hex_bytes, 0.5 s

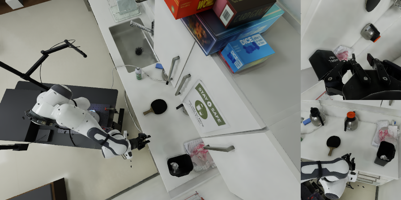R -13 1071 32, 83 49 27, 12 -62 77, 42. Camera 1296, 0 95 31, 100 0 0

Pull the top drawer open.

89A529847820830988854
